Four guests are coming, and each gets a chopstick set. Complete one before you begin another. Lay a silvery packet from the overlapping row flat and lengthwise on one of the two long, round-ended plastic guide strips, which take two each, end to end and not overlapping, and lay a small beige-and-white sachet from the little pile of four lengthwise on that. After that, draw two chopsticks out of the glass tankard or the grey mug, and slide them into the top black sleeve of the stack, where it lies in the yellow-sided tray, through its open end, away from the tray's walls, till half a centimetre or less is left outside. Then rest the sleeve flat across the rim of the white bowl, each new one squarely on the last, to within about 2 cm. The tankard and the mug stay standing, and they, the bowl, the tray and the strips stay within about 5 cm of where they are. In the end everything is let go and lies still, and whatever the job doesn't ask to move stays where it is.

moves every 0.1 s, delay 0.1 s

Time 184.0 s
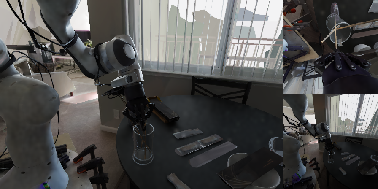C523 R501593381524591465595487530005e419464333

R500442472
R500431468
R499426467
R498425467
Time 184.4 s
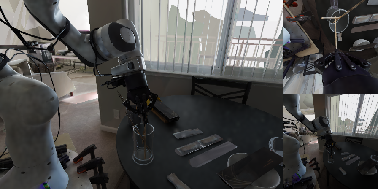C523 R503578373523590463595488530005e410468321

R497425468
R503428475503499501496
R510430482505499502496
R526439503508498505496
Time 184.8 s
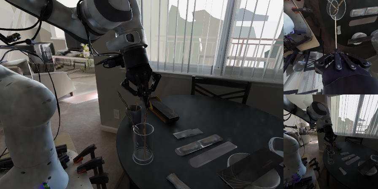C523 R504557363523591466595487530005e399475309

R540448520510498507496
R546461530510498509496
R549472535508499509496
R549479538506499509496
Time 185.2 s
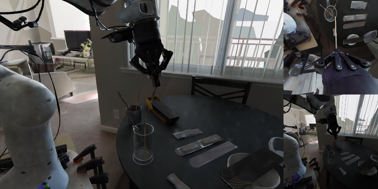C523 R511542365519596479594488531005e400475309

R540487532503500506496
R541492532504499505496
R544497534505499505496
R548498537507499505496
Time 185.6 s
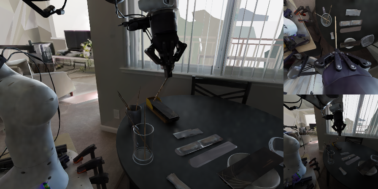C523 R520538372513598485594492532005e410469318

R540499530505500504496
R541507530504499504496
R541514531505499504496
R545520534506499504496
